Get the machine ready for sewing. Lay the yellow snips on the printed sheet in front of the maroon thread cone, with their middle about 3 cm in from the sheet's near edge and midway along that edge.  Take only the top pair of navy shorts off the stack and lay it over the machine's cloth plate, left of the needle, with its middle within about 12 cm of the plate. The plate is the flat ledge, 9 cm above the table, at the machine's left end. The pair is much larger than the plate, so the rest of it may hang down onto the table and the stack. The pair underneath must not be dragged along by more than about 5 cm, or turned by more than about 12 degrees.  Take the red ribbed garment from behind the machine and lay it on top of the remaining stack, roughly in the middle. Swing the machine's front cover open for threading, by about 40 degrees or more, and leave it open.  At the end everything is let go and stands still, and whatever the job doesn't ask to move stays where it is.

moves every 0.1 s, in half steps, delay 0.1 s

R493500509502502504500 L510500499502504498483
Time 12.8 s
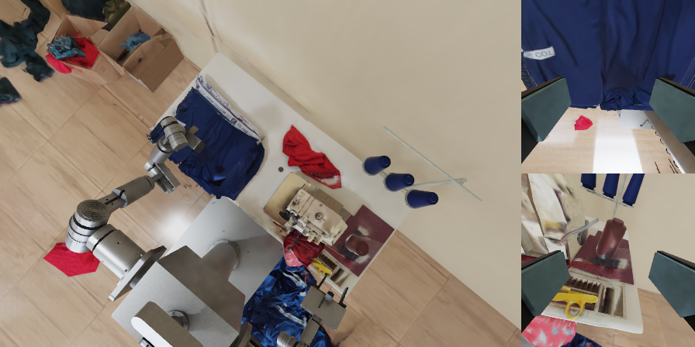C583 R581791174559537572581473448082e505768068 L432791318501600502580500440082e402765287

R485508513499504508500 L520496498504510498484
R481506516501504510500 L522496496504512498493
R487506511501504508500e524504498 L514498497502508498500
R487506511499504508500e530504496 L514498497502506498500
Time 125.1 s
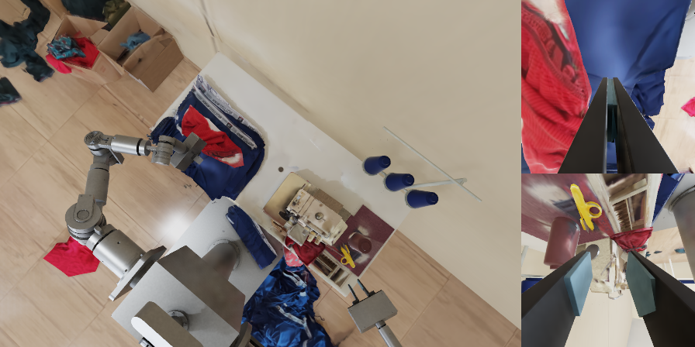C583 R597791172465564568411499455034e578754080 L436807302518598494437507423006e360740306

L514488479498502504540
L516488479498502504534
L516488477498502502518
L514486477498502502505
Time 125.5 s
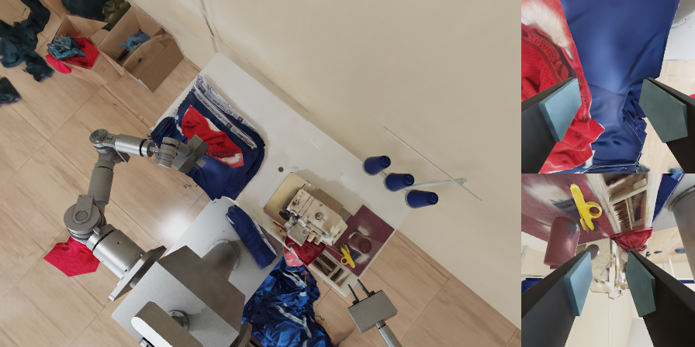C583 R597791172465564568411499455034e578754080 L439804298516598492436504423063e365739307

L514488479498502504500
L516492479498502504500
L516496475496502502500
L514498475496502502500
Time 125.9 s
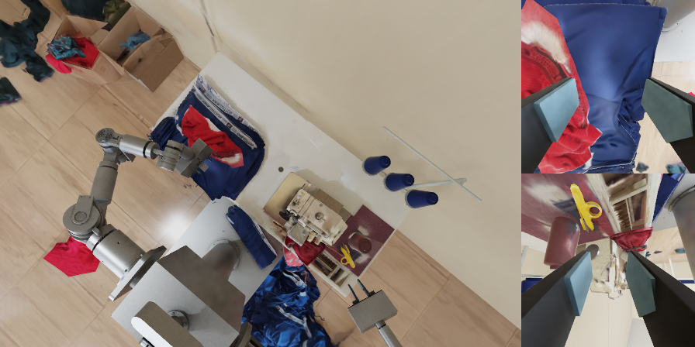C583 R597791172465564568411499455034e578754080 L442801292513599490434501424065e371739308

L514500475498500504500
L516500475498500504500
L516500475498502504500
L514498475498502504500
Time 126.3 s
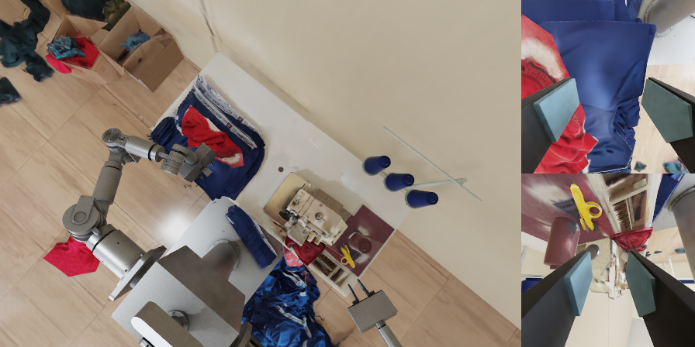C583 R597791172465564568411499455034e578754080 L445801287511599488434498425065e376739308

L512498479498502502500
L514500481498502502500
L514500477496502504500
L516498475496502504500
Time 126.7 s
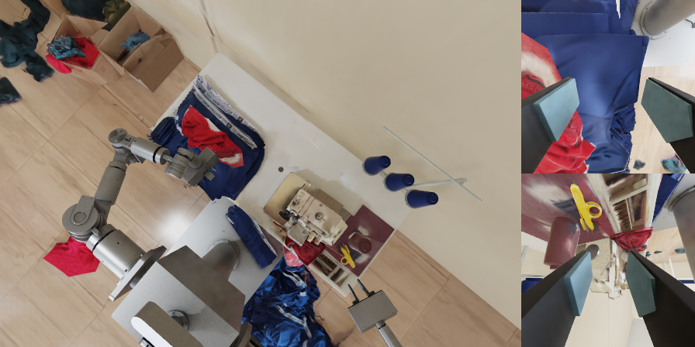C583 R597791172465564568411499455034e578754080 L447801283508599486433495426065e381740308

L516498475498502504500
L514500475498502504500
L514500475498502504500
L516498475496502504500
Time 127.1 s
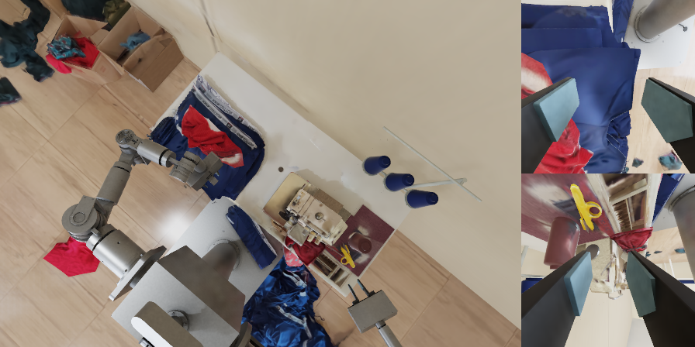C583 R597791172465564568411499455034e578754080 L451801277504599483432491427065e388740307

L514498479
L512500479498500502500
L512500475498502504500
L514500473498502504500
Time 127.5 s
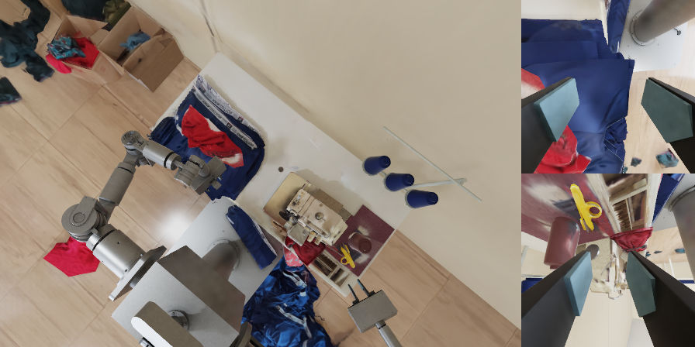C583 R597791172465564568411499455034e578754080 L453801273503598481432488428065e392740306

L514500473498502504500
L512500475496502504500
L512500475496502504500
L514500473
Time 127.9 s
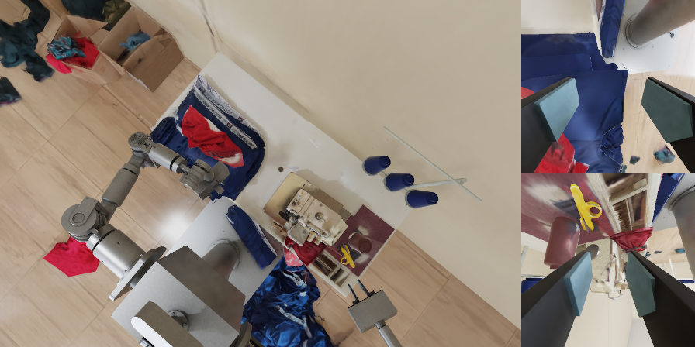C583 R597791172465564568411499455034e578754080 L456801267499598479431484429065e398740304

L512500479498502502500e522490496
L508502477498502504500e520490498
L506504476
L504504472498502502500
